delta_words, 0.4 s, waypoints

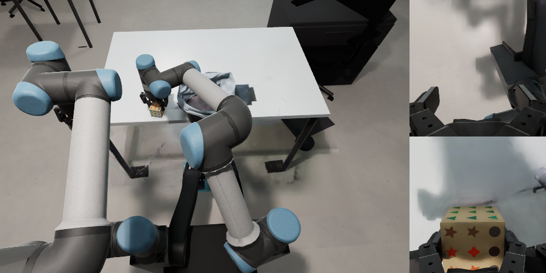R -240 928 772, 0 100 0, 98 0 -19, 54. L -398 666 452, -1 99 -15, 98 -2 -18, 85. Camera 970, 0 84 54, 100 0 0

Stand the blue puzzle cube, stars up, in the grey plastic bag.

R right 25 up 98 away 3 tipaway 1 close 40 L right 0 tipaway 0
